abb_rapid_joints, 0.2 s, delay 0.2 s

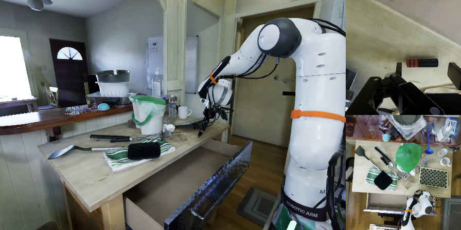R joints -1 7 -23 -131 35 145 -82, 540 -201 30, 31 17 -93, -50 87 -1, 69. Camera -3 635 403, 66 -71 -26, -73 -68 0
MoveAbsJ [-1.4,6.7,-23.1,-130.5,35.2,145.1,-82.3], vmax, fine, tool0;
g_MoveTo 69.2;

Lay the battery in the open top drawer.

MoveAbsJ [-1.4,9.9,-22.7,-128.5,37.3,144.5,-84.6], vmax, fine, tool0;
g_MoveTo 69.5;
